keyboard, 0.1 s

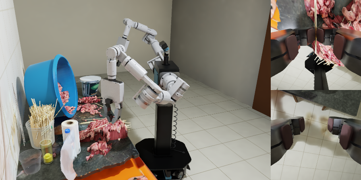R -209 603 2444, -34 94 -7, -53 -13 83, 73. L -145 715 1358, -1 100 -1, -78 0 62, 16. Base. Head 0 30. Camera 1640, 0 34 94, 100 0 0

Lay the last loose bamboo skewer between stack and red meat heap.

R> x2 L> a7 r2 w8 e2 x1 B 0 0 0.1
